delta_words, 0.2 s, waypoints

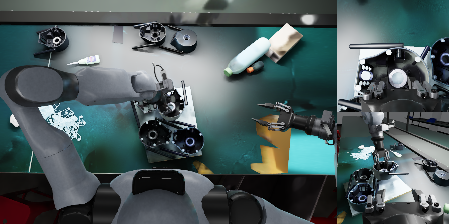R 338 883 290, -82 42 39, 40 -8 91, 60. L 16 1039 365, 35 93 7, 21 -1 -98, 43. Camera 1156, 1 95 31, 100 -1 0

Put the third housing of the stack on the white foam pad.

R right 0 open 1 L right 23 away 10 ccw 2 close 43
